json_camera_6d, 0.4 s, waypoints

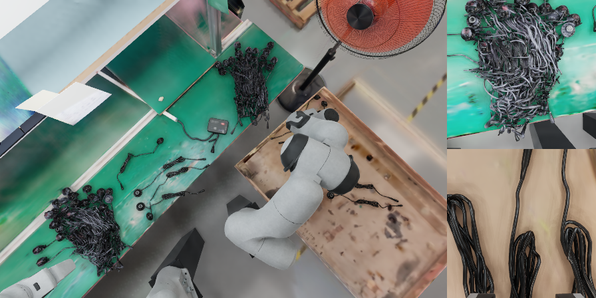R 457 -97 1189, -1 16 99, -43 -89 14, 37. L -564 431 732, 0 11 99, 81 -59 7, 78. Camera 1246, 0 -16 -99
{"right": {"position": [0.457, -0.097, 1.189], "rotation": [-0.904, 0.421, -0.072, -0.427, -0.893, 0.140], "gripper": 0.037}, "left": {"position": [-0.564, 0.431, 0.732], "rotation": [-0.593, -0.800, 0.089, 0.805, -0.589, 0.067], "gripper": 0.078}}

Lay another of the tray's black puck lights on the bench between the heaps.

{"right": {"position": [0.449, -0.081, 1.252], "rotation": [-0.898, 0.434, -0.067, -0.439, -0.887, 0.142], "gripper": 0.038}, "left": {"position": [-0.564, 0.431, 0.732], "rotation": [-0.593, -0.801, 0.087, 0.805, -0.589, 0.068], "gripper": 0.078}}
